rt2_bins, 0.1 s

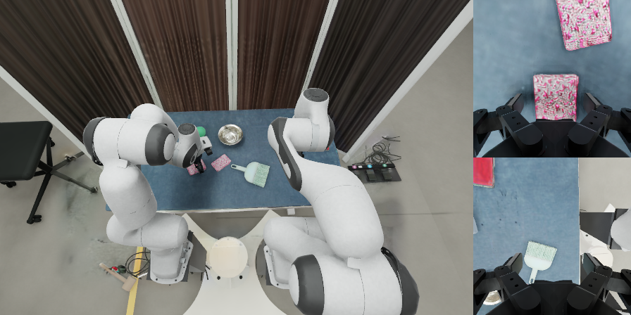R 320 -251 300, -3 -2 -100, -100 -2 3, 85. L 399 182 15, 0 1 -100, -88 -48 0, 85. Camera -158 -40 1133, 48 2 -88, 4 -100 0

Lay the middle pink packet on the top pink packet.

0 128 128 128 128 128 128 0 128 128 128 128 128 128 0
